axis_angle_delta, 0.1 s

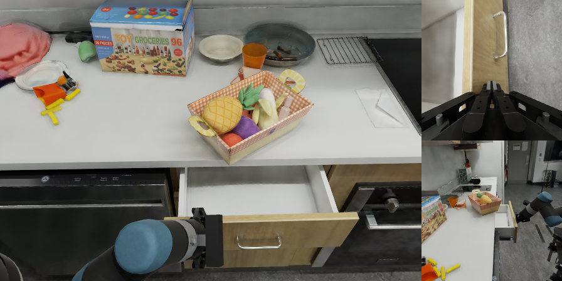R 465 -224 130, 54 -20 -82, -83 -30 -48, 1. Camera 151 -332 822, 64 21 -74, 32 -95 0

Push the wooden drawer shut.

position: 2.4 0.9 0.0; rotation: 0.37 -0.93 0.00 3.2; gripper: 0.0
